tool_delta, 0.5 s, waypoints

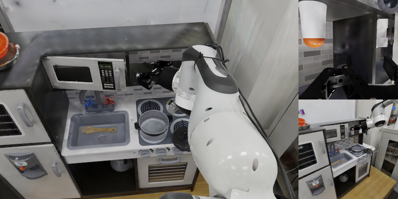R -29 567 662, -76 22 61, -62 -1 -78, 56. Camera 858, 0 74 67, 100 0 0

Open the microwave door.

R491506532496500499499
